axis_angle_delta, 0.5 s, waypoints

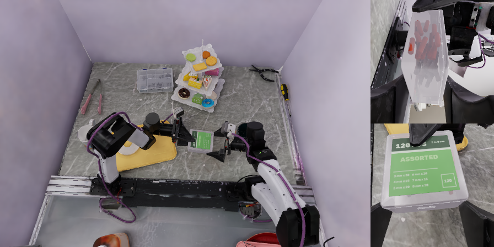R 178 -123 141, 20 95 -25, 98 -20 2, 90. L 187 -41 145, -9 -100 0, -1 0 100, 42. Camera -161 -13 972, 46 1 -89, 4 -100 1

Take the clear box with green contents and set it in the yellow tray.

right position: 0.0 0.0 0.0; rotation: 0.40 -0.82 0.40 0.2; gripper: 9.0
left position: 0.0 0.1 0.2; rotation: -0.68 -0.73 0.04 0.7; gripper: 2.8
